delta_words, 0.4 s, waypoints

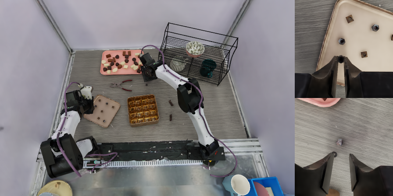R -2 894 593, -17 86 48, 95 1 32, 30. L -343 889 388, 9 78 62, 99 -1 -13, 11. Camera 939, -1 89 45, 100 1 0

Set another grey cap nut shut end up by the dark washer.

R right 2 up 51 near 5 tipaway 9 tipleft 8 open 1 L right 61 up 35 away 30 tipnear 3 ccw 1 tipright 16 close 11
